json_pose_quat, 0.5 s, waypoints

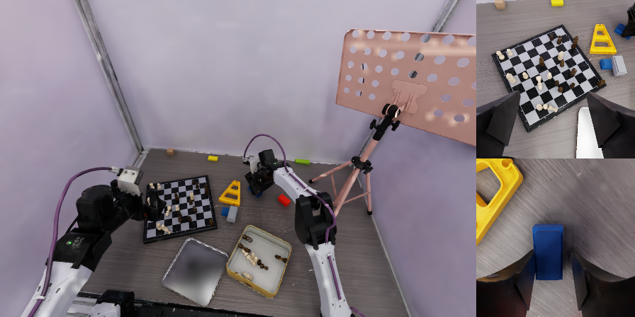R 526 -72 18, 38 37 -85, 70 -72 -1, 45. L 277 273 247, 91 -20 -37, -19 -98 6, 86. Camera -89 -22 828, 71 5 -71, 9 -100 3
{"right": {"position": [0.526, -0.072, 0.018], "rotation": [0.107, -0.891, -0.361, -0.254], "gripper": 0.045}, "left": {"position": [0.277, 0.273, 0.247], "rotation": [0.077, 0.825, -0.064, 0.557], "gripper": 0.086}}

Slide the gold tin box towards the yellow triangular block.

{"right": {"position": [0.517, -0.073, 0.058], "rotation": [0.107, -0.891, -0.364, -0.250], "gripper": 0.046}}
